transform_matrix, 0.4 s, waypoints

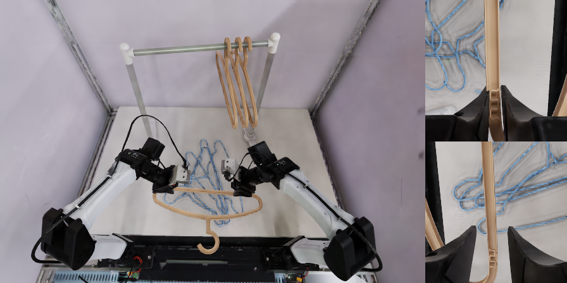R 217 -95 172, 3 69 -73, 100 -6 -1, 37. L 215 140 156, -4 -60 -80, -100 3 3, 12. Camera -116 -4 958, 57 0 -82, 1 -100 1
right matrix: 0.050 0.998 0.028 0.217 0.724 -0.056 0.688 -0.095 0.688 -0.015 -0.725 0.172; gripper: 0.037
left matrix: -0.009 -0.999 -0.039 0.215 -0.802 0.030 -0.596 0.140 0.597 0.026 -0.802 0.156; gripper: 0.012

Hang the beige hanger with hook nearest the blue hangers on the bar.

right matrix: 0.170 0.980 0.105 0.192 0.730 -0.197 0.655 -0.130 0.662 -0.035 -0.749 0.222; gripper: 0.028
left matrix: 0.099 -0.994 -0.050 0.221 -0.763 -0.043 -0.645 0.140 0.639 0.102 -0.763 0.158; gripper: 0.000
